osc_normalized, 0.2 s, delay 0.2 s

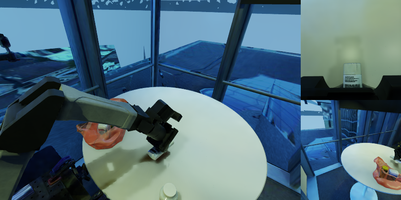R 507 -134 55, 63 -5 -77, -7 -100 1, 40. Camera 151 -358 553, 65 54 -54, 65 -76 4

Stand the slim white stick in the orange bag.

[-0.171, 0.066, -0.008, -0.006, -0.002, 0.038, 1.00]
